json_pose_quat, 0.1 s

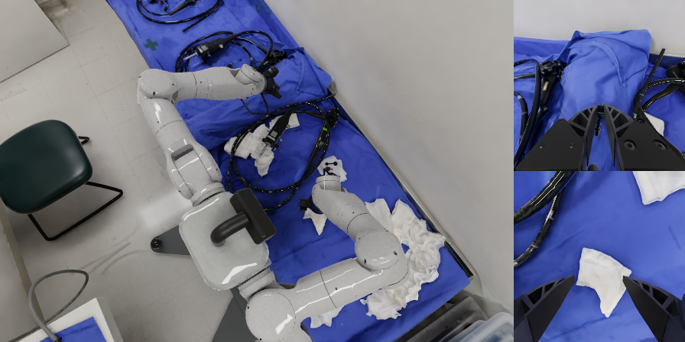R 329 -20 36, 0 0 -100, 84 -54 0, 75. L 465 491 116, 63 12 -76, 19 -98 0, 16. Camera 0 -128 1301, 16 27 -95, 86 -51 0
{"right": {"position": [0.329, -0.020, 0.036], "rotation": [0.002, 0.878, 0.478, -0.001], "gripper": 0.075}, "left": {"position": [0.465, 0.491, 0.116], "rotation": [0.034, -0.935, -0.089, -0.341], "gripper": 0.016}}

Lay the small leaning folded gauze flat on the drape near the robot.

{"right": {"position": [0.324, -0.045, 0.079], "rotation": [-0.007, 0.887, 0.461, 0.012], "gripper": 0.090}, "left": {"position": [0.458, 0.424, 0.117], "rotation": [0.020, -0.938, -0.053, -0.342], "gripper": 0.000}}
